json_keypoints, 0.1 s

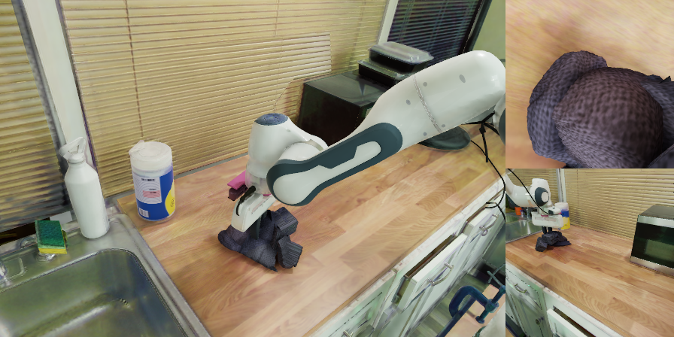R 539 223 41, 1 1 -100, 31 -95 -1, 13. Camera 71 665 674, 63 -55 -55, -62 -78 7
{"arm": {"points": [537.8, 222.5, 161.3, 533.4, 239.3, 41.4, 543.6, 207.5, 41.2]}}

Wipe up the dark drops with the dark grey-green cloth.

{"arm": {"points": [547.3, 231.5, 161.3, 543.4, 240.9, 41.3, 549.8, 221.8, 41.3]}}
